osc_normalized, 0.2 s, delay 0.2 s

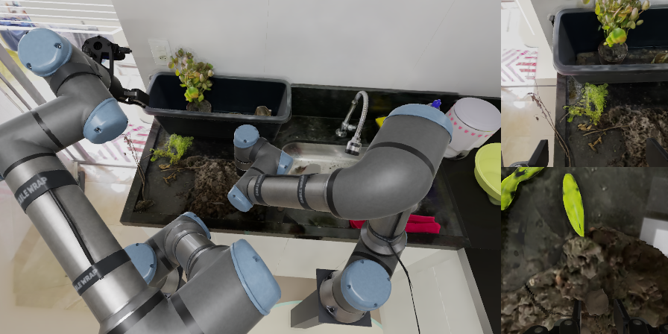R 371 38 32, 0 0 -100, -98 -17 0, 34. L 372 359 443, 50 2 -86, -2 -100 -3, 88. Camera -159 -3 993, 54 3 -84, 7 -100 1

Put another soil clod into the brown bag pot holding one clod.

[-0.003, 0.000, -0.012, 0.000, 0.000, 0.000, 0.28, 0.000, 0.000, 0.000, 0.000, 0.000, 0.000, -1.00]
